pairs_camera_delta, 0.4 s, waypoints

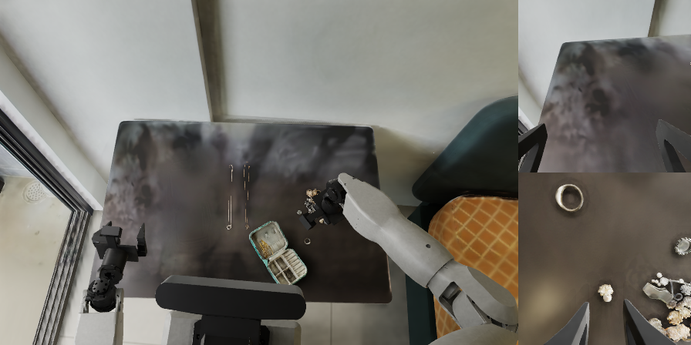R 202 140 1312, -10 48 87, -57 -75 35, 26. L -366 149 1165, 5 -70 72, 100 8 2, 89. Camera 1276, 1 -44 -90

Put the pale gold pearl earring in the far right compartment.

R: position x=-1 y=+14 z=+23 rotation rx=-0.2 ry=-0.3 rz=-0.3 grip=-1 | L: position x=+0 y=+0 z=+0
